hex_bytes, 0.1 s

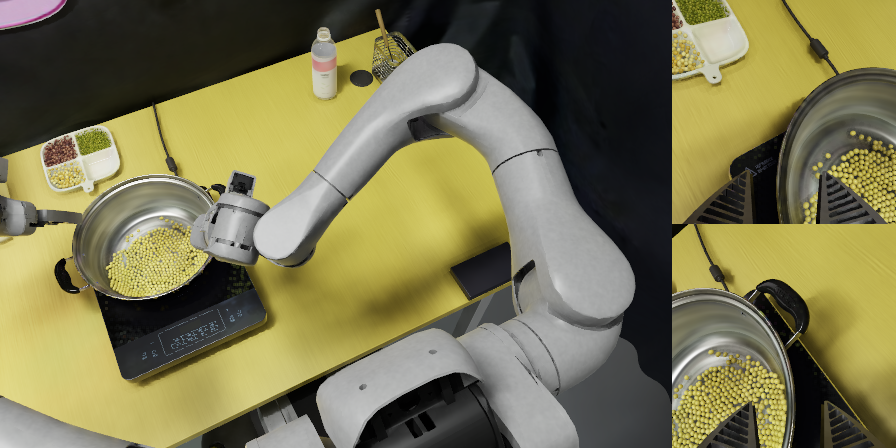R -213 944 555, -27 85 46, 93 35 -10, 44. L -505 945 594, 28 84 47, 96 -26 -11, 45. Camera 1128, 0 85 53, 100 0 0

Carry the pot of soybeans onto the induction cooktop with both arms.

8028027FC8008008009EC8008008008008008009D8
